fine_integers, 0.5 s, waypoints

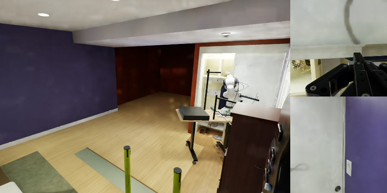R 432 -187 479, 81 -58 -10, -9 5 -99, 0. Camera -2634 1396 1067, 96 5 -26, 5 -100 0
43246,-18741,47857,-9023,17467,-15858,15

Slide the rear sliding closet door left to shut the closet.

44639,-20273,47616,-9036,17533,-15798,2
